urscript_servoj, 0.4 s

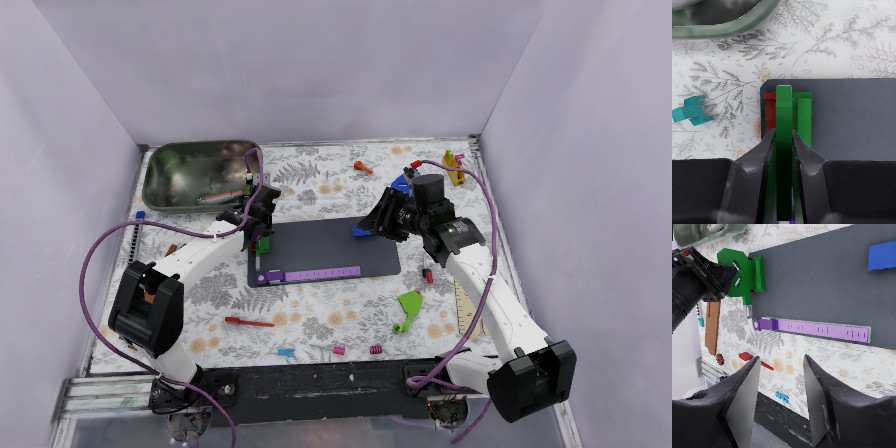R joints 16 75 67 -33 -22 40, 314 -125 235, 57 55 -61, 0 -74 -67, 38. L joints -28 104 73 -25 -26 -19, 405 161 92, 65 15 -74, 5 -99 -16, 10. Camera -81 -27 966, 48 -3 -88, -4 -100 1
servoj([0.2780, 1.3053, 1.1662, -0.5745, -0.3845, 0.7046]) # right
rq_move(152) # right
servoj([-0.4972, 1.8065, 1.2686, -0.4370, -0.4541, -0.3344]) # left
rq_move(228) # left

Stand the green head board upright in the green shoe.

rq_move(150) # right
servoj([-0.4465, 1.7603, 1.2080, -0.3552, -0.3174, -0.3632]) # left
rq_move(255) # left
